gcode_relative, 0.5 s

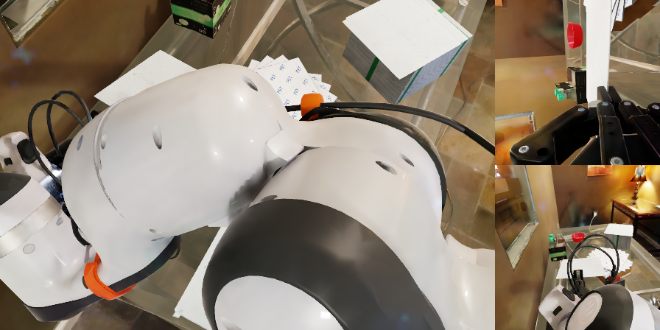R 544 347 185, 80 -53 -28, -24 14 -96, 4. Camera 151 201 801, 45 -6 -89, -3 -100 6

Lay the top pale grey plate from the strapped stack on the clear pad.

G91 G1 X-77.8 Y61.2 Z-58.0 A0.0 B0.0 C3.3 S0.0
